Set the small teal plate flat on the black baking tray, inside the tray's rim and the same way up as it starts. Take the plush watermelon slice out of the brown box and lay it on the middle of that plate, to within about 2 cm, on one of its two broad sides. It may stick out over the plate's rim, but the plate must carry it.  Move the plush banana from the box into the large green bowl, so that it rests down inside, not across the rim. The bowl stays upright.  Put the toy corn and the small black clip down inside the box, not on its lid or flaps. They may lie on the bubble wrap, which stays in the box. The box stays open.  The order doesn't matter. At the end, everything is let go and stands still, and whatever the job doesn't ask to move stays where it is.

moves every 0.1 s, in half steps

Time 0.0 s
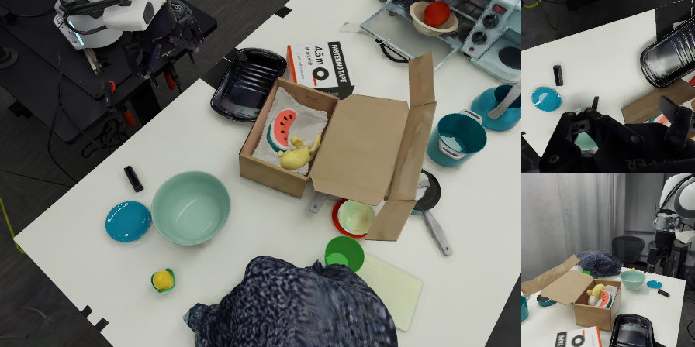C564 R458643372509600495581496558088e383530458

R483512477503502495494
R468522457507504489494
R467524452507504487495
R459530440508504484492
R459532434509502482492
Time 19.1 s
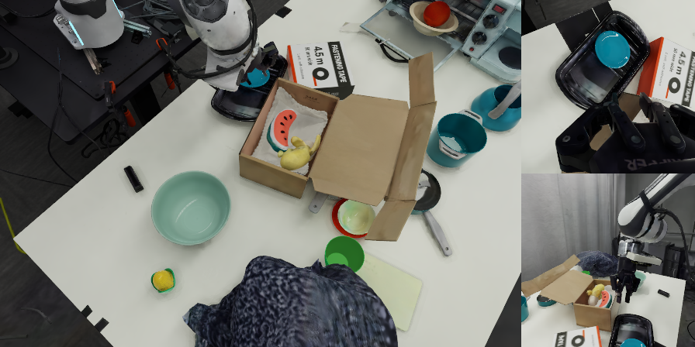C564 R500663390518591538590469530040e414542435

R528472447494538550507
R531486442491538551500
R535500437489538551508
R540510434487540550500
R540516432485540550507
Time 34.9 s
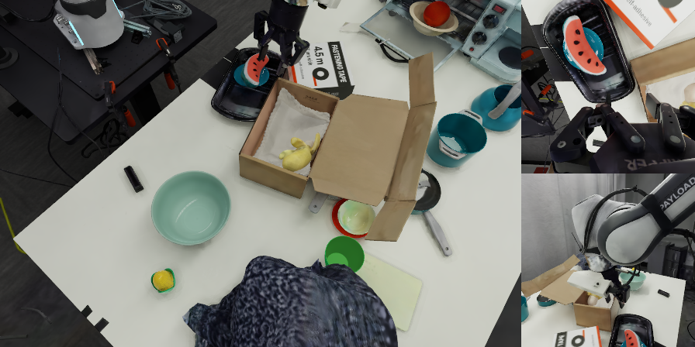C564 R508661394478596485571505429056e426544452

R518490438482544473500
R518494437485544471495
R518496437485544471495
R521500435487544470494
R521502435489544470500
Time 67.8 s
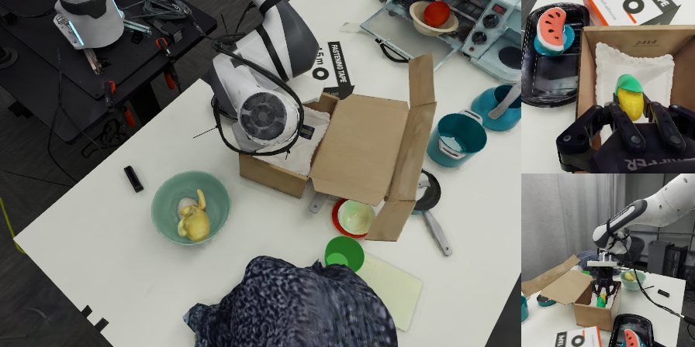C564 R518681368518583553593504462039e434574413

R523496498501500490521
R521496497501500490514
R519496497502500490506
R513500497501500494500
R507502498
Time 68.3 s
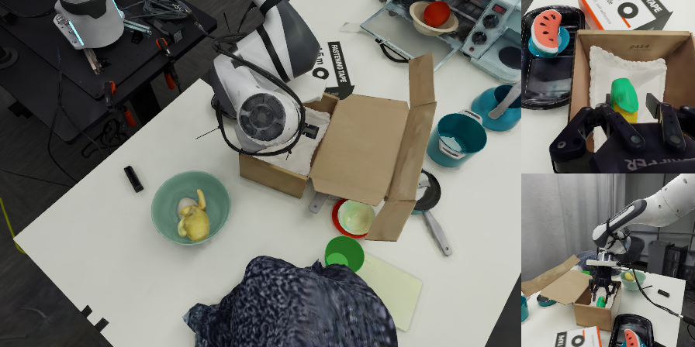C564 R521680368521582553593501462057e434574413

hold
hold
hold
hold
R499498498
hold
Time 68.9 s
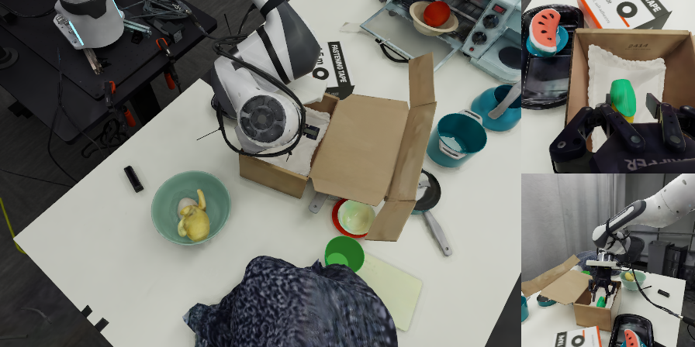C564 R521680367521582553593500462057e434575413

hold
hold
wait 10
R495464495
R493430488
R484392482496496499500
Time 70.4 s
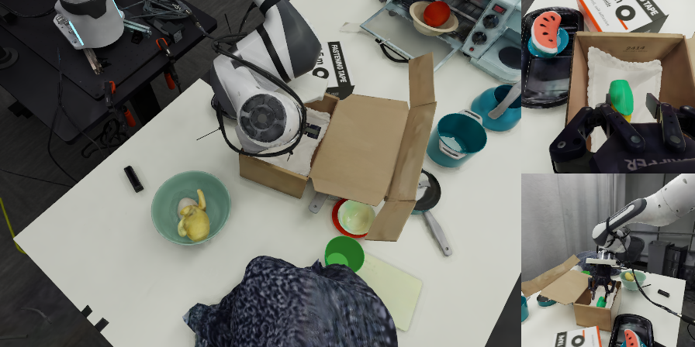C564 R522677366522581554593499463057e434574413

R475362477492494498500
R444388476486488498500
R415424478482482499500
R391464483477478500500
R406490497485482502500
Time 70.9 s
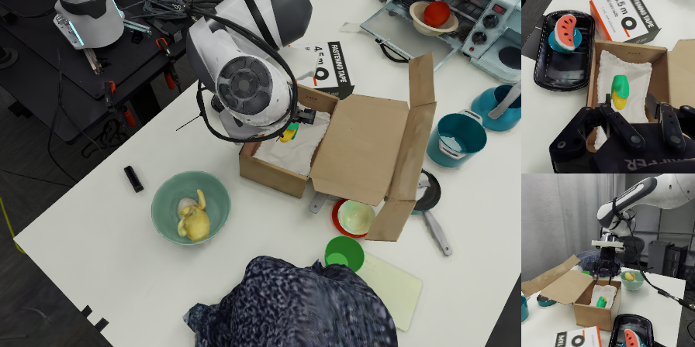C564 R514660360521585549595493470057e428565415

R404500496484482500500
R401502493480480499500
R389500488476476498500
R410494496482482499500
R408494497482480498496
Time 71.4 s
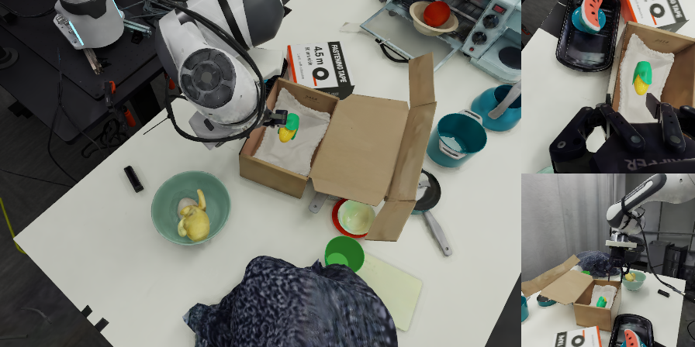C564 R500661356518588543598490482056e423558418

R402496496480478499500
R389502490476476498500
R410500498480482499500
R407502499482480499500
R403506498480478499500
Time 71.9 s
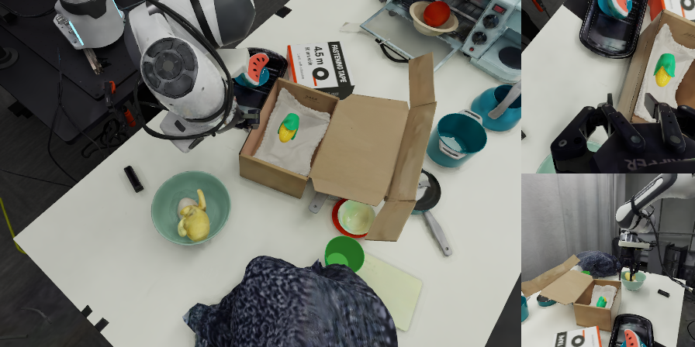C564 R487662353515592537599487494052e418552421

R392510493478474498500
R414508499482480499500
R412510498482480499500
R408512497479476501500
R397518492477472500500
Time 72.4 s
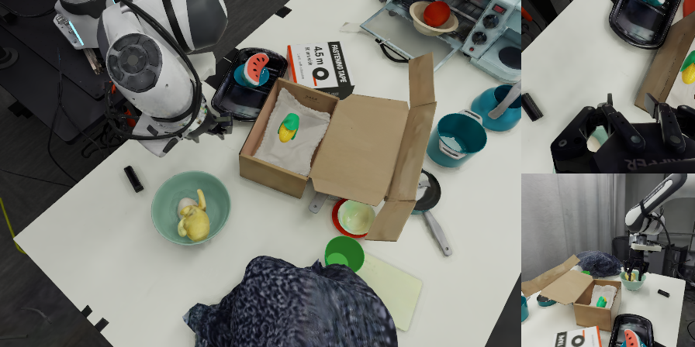C564 R473666349512595529599486507052e414548423

R418510500481478501500
R416512499483478502495
R412516496481476501495
R401522493479472501500
R420516498483478502500
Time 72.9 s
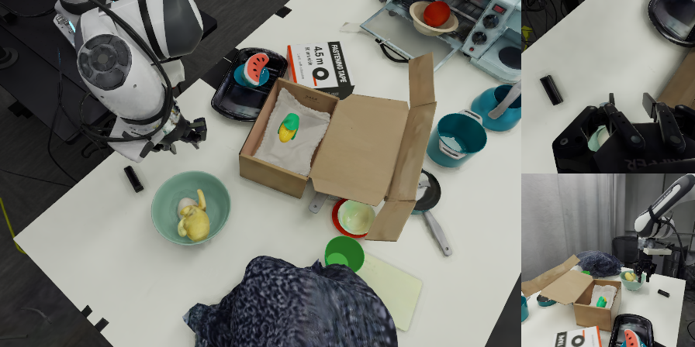C564 R459671345508597522597487520047e410545424

R418516500483478502500
R416518497481474501500
R406524495479470503500
R423516501483476502500
R421518501483476504500
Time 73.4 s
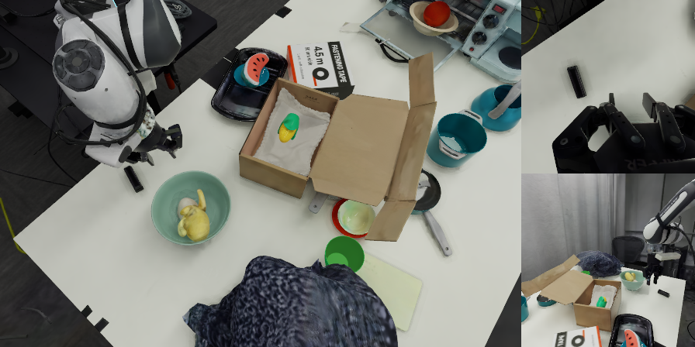C564 R446677342505599515594490533047e407544424

R422520499483474504500
R419522496483472504500
R428518500484476504500
R436514500487478503500
R446510503487480503500
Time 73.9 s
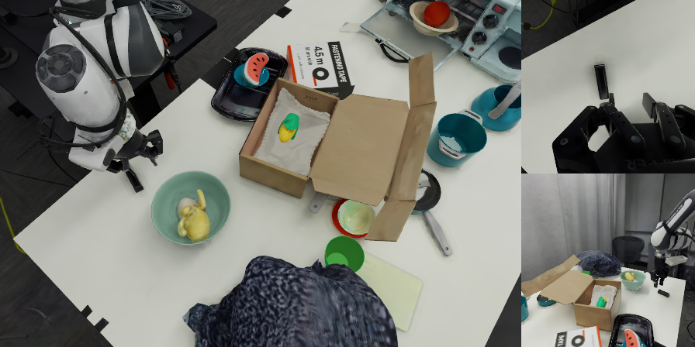C564 R434682340503600508590494544047e406544424

R452508502487482503500
R458506504489484503500
R462502505491484504500
R468500504491486502500
R470500503491486502500
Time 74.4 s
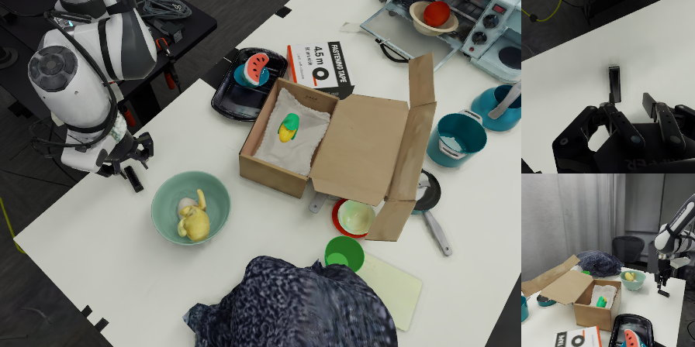C564 R429684339501600505587497549047e405544423

R470502503491488502500
R470502505491488504500
R474502506493488504500
R478498507493490502500
R484496506493492502500
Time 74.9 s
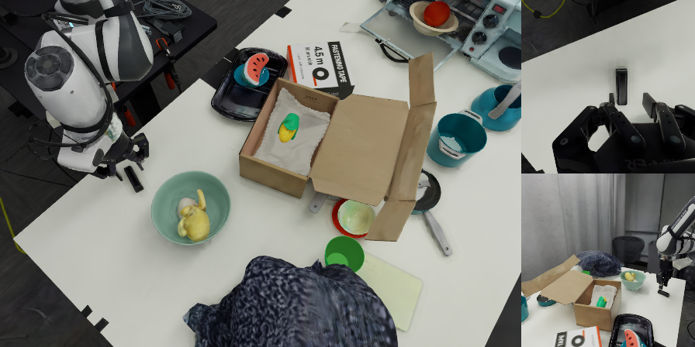C564 R427686338501600503586498551047e404544423

R486496507494492500500
R486494507496492501500
R488494507496492501500
R490492508496494501500
R494492507
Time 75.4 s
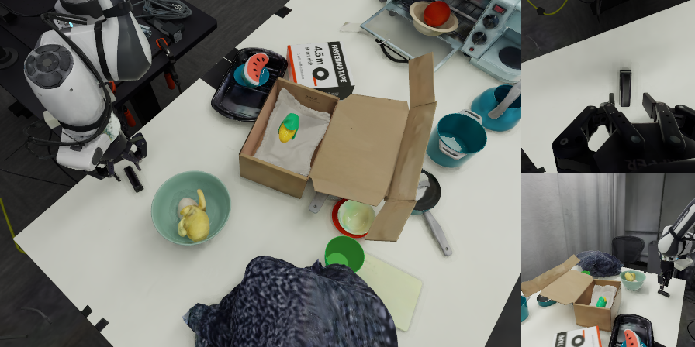C564 R425686338500600501584500554047e404544423

R498492508
R499492504
R501496502
hold
hold
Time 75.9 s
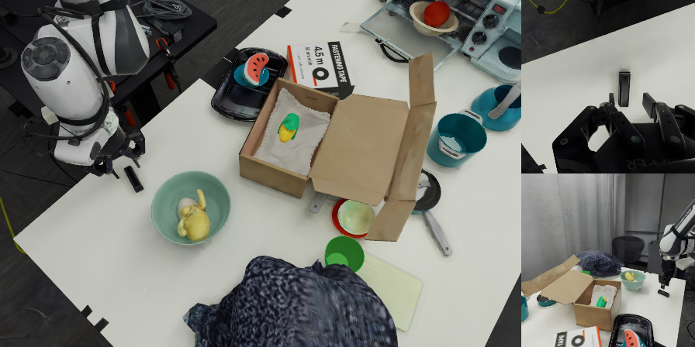C564 R425685339500600500584500555047e403543424

R500504498
R500504498
R500504498
R500504498
R500504498
R500504498
R500504498
R503526497
R503550495
R504562493
R504564493
R506558491
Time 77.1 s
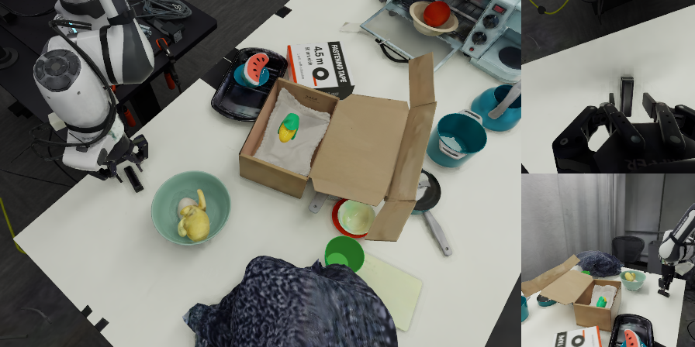C564 R424692340499600500583501555047e405545421

R509548488
R512532485
R512518485
R510508484
R510502486
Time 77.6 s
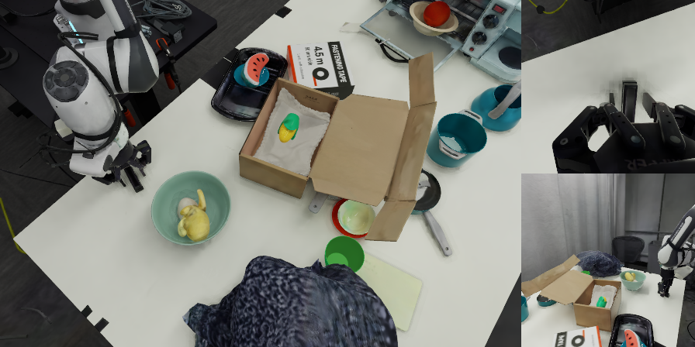C564 R424697340498600500583501555047e407548418

R510502486501502496460
R509502488501502496460
R508502492500502498460
R505504495502502499465
R502504499502500500474
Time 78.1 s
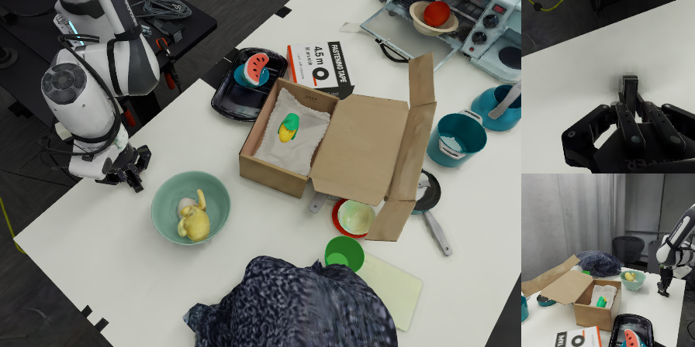C564 R425697338500600500584500554020e407549417

R501502502502500500480
R501502504502500500480
R499502504502500500480
R499502504
R499502504
R499502504
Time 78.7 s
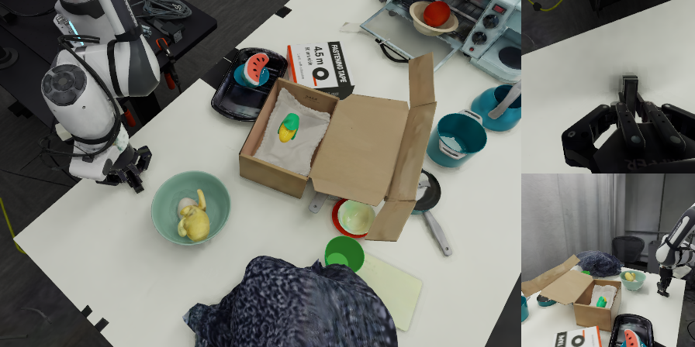C564 R425697338500600500584500554020e407549417

R499502504
R499478504
R499452504
R499422504
R498394501
R496406501
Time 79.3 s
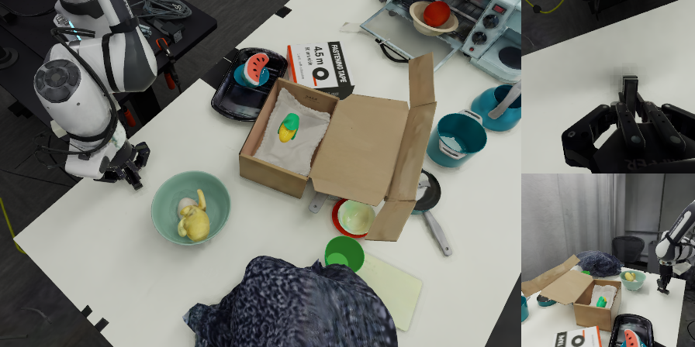C564 R426691338501600502584498555020e406547419

R495428503
R492456506
R491476510
R489484510497502505490
R489484510497502505490
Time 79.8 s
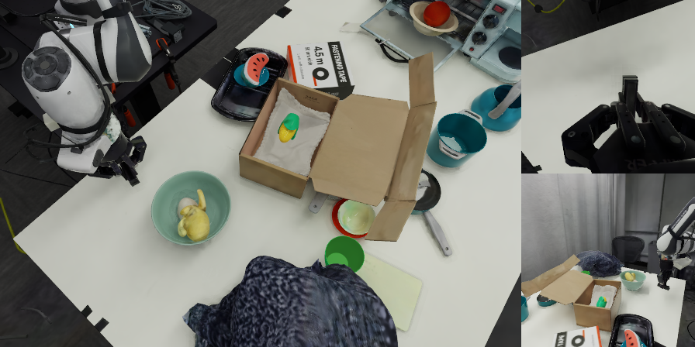C564 R426685337501600502583498555020e404544423

R494484509
R496484507
R497488503
R498492501
hold
